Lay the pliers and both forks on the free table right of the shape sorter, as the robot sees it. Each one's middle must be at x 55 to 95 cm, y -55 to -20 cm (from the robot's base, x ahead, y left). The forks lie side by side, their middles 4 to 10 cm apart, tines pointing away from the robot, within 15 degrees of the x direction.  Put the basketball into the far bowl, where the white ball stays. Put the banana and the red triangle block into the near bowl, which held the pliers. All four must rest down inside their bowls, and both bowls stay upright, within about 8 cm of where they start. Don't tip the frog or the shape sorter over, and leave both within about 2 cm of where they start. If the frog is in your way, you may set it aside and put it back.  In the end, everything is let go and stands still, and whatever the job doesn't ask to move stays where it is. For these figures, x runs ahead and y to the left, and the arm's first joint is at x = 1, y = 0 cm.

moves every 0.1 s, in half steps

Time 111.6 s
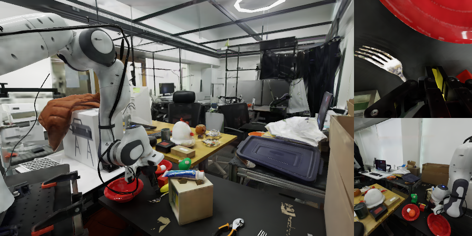C511 R477627434524596513475494597011e427468400

R487426479
R484400472
R482380466
R482400470
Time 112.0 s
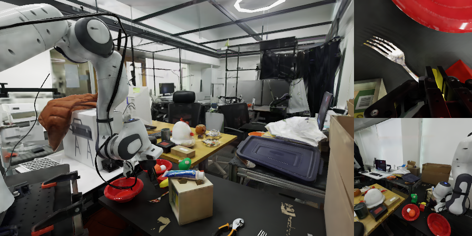C511 R476620433524596514475493597011e426462398

R482426472
R485454476
R487472477494502503490
R492480481494502501490
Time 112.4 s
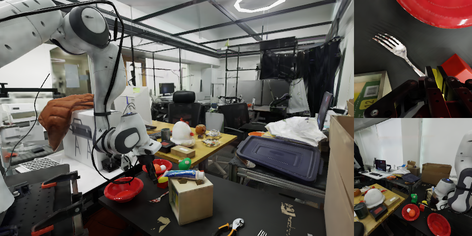C511 R475613432524596514475492597011e425456396

R494482485
R495482489
R495484495
R496488499
